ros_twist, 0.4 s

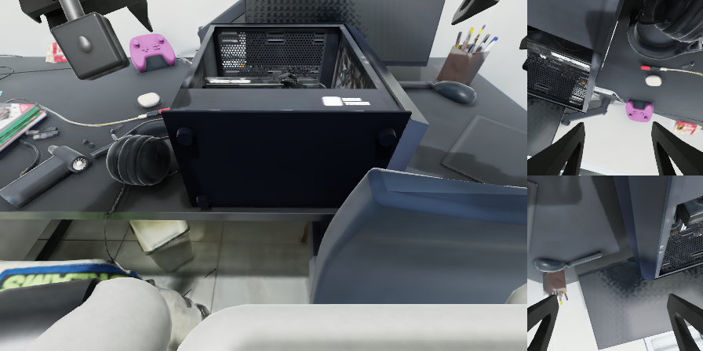R 417 -222 298, 65 4 -76, 22 94 24, 89. L 419 234 295, 62 -5 -78, -24 94 -25, 54. Base. Camera 65 62 400, 70 0 -72, 0 -100 0

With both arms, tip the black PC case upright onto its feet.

right_twist: {linear: {x: 0.107, y: 0.039, z: 0.000}, angular: {x: -0.12, y: 0.22, z: 0.16}}
right_gripper: {position: 0.089}
left_twist: {linear: {x: 0.102, y: -0.021, z: 0.018}, angular: {x: 0.16, y: 0.16, z: -0.20}}
left_gripper: {position: 0.055}
cmd_vel: {linear: {x: 0.001, y: 0.000}, angular: {z: 0.001}}
